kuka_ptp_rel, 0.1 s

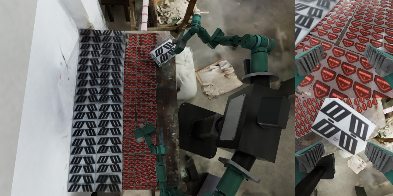R joints -76 62 114 -122 30 127 10, 442 -446 189, 27 1 -96, -3 -100 -2, 80. L joints 56 68 -29 -81 -20 40 -28, 503 158 45, 50 -50 -71, -72 -70 -1, 80. Camera 408 244 1471, 8 -20 -98, -94 -34 0

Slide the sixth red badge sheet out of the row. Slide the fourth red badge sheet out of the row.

L: PTP_REL {A1 -3.49, A2 2.05, A3 2.86, A4 1.89, A5 -3.06, A6 1.70, A7 -0.35}
